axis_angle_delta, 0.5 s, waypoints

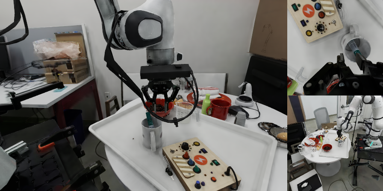R 485 -54 161, -1 0 -100, -71 71 1, 30. Camera 136 -378 417, 59 71 -39, 75 -66 -6

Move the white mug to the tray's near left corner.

position: 0.6 -0.2 -6.6; rotation: 0.60 -0.71 0.37 0.7; gripper: 3.0
